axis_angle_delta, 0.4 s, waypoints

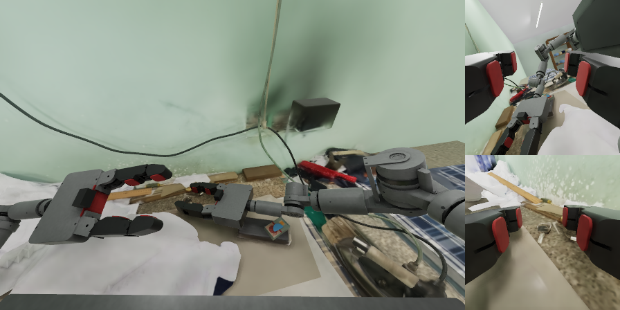R 603 206 37, 33 92 -22, 94 -35 -3, 96. L 386 180 296, -2 -98 18, -91 -5 -41, 106. Base. Camera 131 -1 598, 82 1 -58, 1 -100 0

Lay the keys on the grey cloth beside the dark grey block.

right position: 0.3 0.2 -0.8; rotation: -0.33 -0.94 -0.11 0.2; gripper: 7.6
left position: 0.0 0.0 0.0; rotation: 0.84 0.45 -0.32 0.1
base: 0.0 0.0 0.0
